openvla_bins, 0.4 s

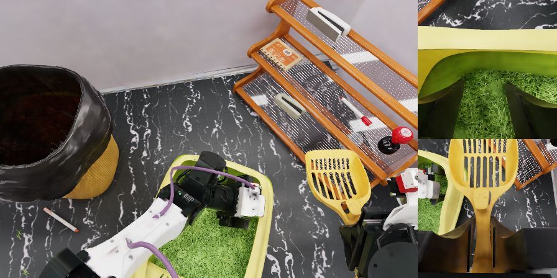R 232 143 424, -1 -38 92, 100 -1 0, 24. L 102 170 682, 88 27 40, -15 94 -31, 65. Camera 743, -1 -45 -89

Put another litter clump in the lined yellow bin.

128 128 128 128 128 128 0 128 127 127 129 129 127 194
